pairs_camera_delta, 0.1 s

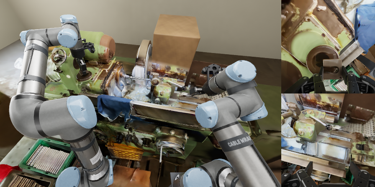R 327 6 723, -1 26 97, 100 -1 1, 88. L -379 -148 863, -8 71 70, 57 61 -56, 45. Camera 1114, 1 -68 -74

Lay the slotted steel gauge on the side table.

L: position x=+2 y=+4 z=-5 grip=-41
